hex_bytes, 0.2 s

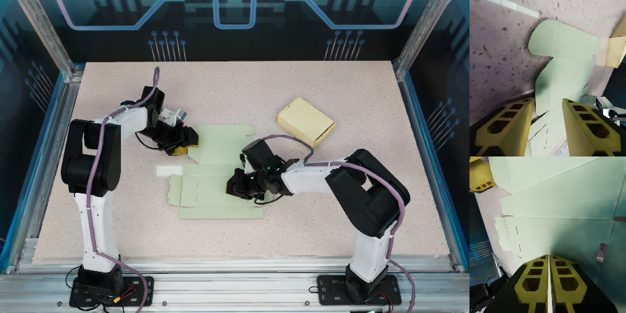R -9 937 432, -63 77 13, 78 63 0, 0. L -128 925 571, 63 77 6, 77 -64 3, 40. Camera 951, 0 86 50, 100 0 0

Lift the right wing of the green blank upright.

800800800800800800FFF83082D81E7FD7E28279FD
